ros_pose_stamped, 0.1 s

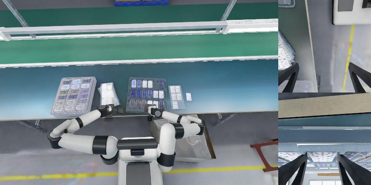R 421 -113 21, 56 -5 -83, 8 100 0, 52. L 300 215 153, -1 -2 -100, -100 1 1, 89. Camera -114 -9 1264, 48 -1 -87, -3 -100 -1
right_pose: {position: {x: 0.4212, y: -0.1131, z: 0.0211}, orientation: {x: 0.040, y: 0.955, z: -0.013, w: 0.294}}
right_gripper: {position: 0.0523}
left_pose: {position: {x: 0.3002, y: 0.2151, z: 0.1527}, orientation: {x: 0.702, y: -0.712, z: 0.004, w: 0.008}}
left_gripper: {position: 0.0890}

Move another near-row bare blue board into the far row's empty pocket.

right_pose: {position: {x: 0.4213, y: -0.1140, z: 0.0277}, orientation: {x: 0.040, y: 0.955, z: -0.014, w: 0.294}}
right_gripper: {position: 0.0580}
left_pose: {position: {x: 0.3003, y: 0.2152, z: 0.1527}, orientation: {x: 0.702, y: -0.712, z: 0.003, w: 0.008}}
